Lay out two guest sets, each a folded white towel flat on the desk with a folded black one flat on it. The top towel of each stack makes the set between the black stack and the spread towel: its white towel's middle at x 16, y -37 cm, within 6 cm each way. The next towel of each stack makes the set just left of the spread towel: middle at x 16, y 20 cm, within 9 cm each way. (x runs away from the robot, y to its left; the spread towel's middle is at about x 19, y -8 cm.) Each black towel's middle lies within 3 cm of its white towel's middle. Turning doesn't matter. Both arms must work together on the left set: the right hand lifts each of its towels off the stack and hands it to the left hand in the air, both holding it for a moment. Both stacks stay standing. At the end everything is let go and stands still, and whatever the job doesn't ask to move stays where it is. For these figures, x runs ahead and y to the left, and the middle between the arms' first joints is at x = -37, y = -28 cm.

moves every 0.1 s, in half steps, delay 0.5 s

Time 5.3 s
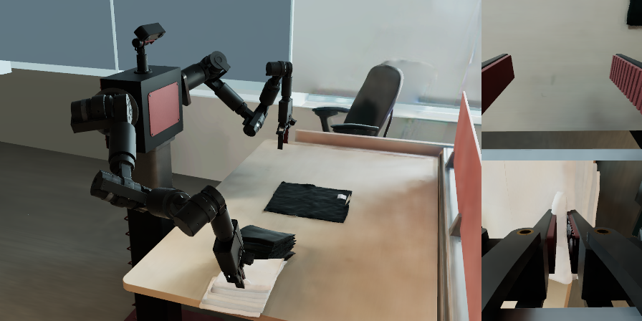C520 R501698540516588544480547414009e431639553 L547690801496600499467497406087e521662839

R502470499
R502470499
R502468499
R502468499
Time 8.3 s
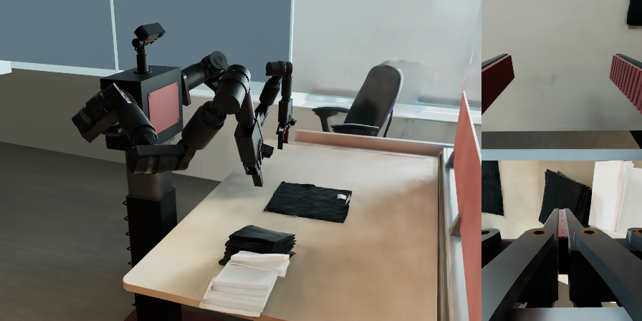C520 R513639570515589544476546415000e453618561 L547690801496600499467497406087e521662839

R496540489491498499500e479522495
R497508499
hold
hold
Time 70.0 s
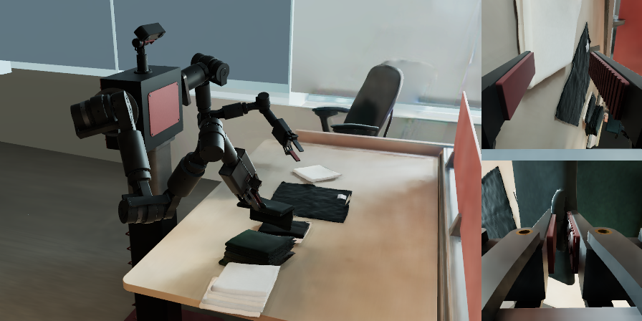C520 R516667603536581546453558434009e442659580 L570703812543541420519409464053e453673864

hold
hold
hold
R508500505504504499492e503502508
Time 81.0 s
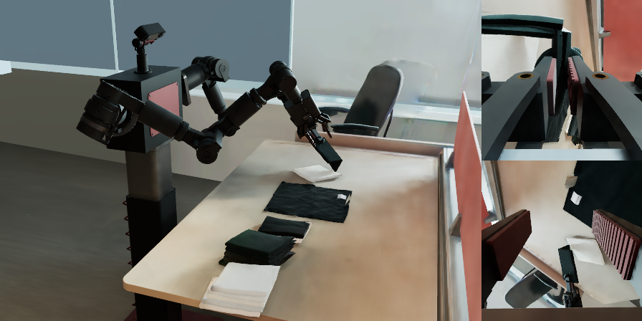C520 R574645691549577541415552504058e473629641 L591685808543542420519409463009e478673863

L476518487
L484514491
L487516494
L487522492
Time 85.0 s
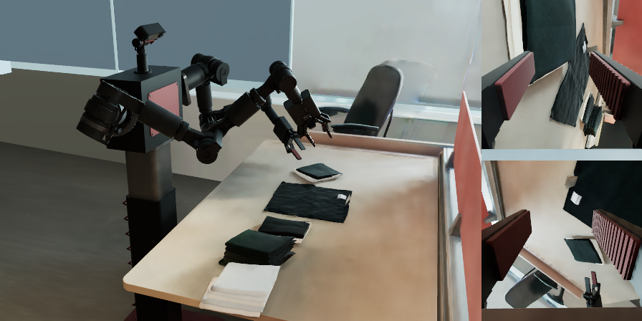C520 R574645691549577541415552504058e473629641 L571700811543542420520409463054e456674864

hold
hold
hold
hold
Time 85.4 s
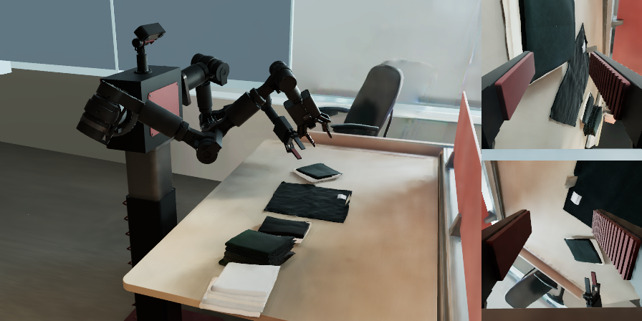C520 R574645691549577541415552504058e473629641 L571700811543542420520409463054e456674864

hold
hold
hold
hold
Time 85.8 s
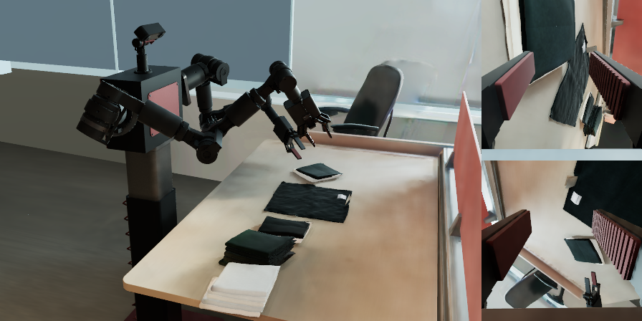C520 R574645691549577541415552504058e473629641 L571700811543542420520409463054e456674864

done
